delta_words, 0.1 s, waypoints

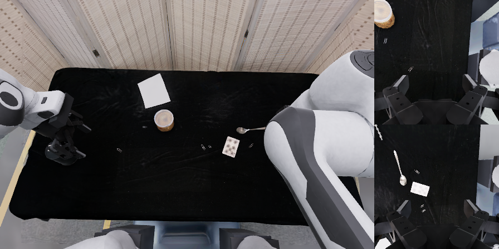R 248 541 185, -1 100 0, -7 0 -100, 85. L -326 595 206, 36 92 -16, 11 -21 -97, 85. Camera 861, -1 91 41, 100 1 0

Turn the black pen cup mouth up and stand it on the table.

L left 94 down 56 away 14 tipaway 2 ccw 14 tipright 28
